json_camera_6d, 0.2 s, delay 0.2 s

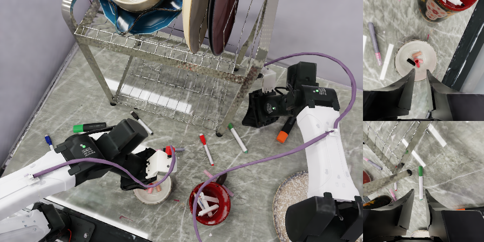R 206 -8 722, -51 -1 86, 83 -27 49, 27. L -94 163 641, 57 46 68, 3 82 -57, 28. Camera 760, 0 -34 -94
{"right": {"position": [0.206, -0.008, 0.722], "rotation": [-0.230, -0.962, -0.146, 0.828, -0.273, 0.490], "gripper": 0.027}, "left": {"position": [-0.094, 0.163, 0.641], "rotation": [0.821, -0.348, -0.452, 0.030, 0.818, -0.575], "gripper": 0.028}}

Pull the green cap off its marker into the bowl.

{"right": {"position": [0.196, -0.003, 0.736], "rotation": [-0.223, -0.968, -0.117, 0.824, -0.252, 0.507], "gripper": 0.027}, "left": {"position": [-0.094, 0.163, 0.641], "rotation": [0.821, -0.348, -0.452, 0.030, 0.818, -0.575], "gripper": 0.028}}
